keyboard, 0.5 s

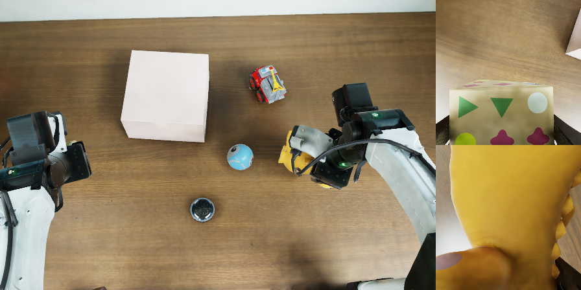R 230 794 267, -14 99 7, 43 0 90, 54. L -292 763 269, -13 88 45, 96 -1 29, 56. Camera 895, 1 93 37, 100 -1 0

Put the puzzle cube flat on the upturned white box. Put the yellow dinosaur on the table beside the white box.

R> a19 r15 w18 e4 x35 L> d31 r12 w49 e5 x28
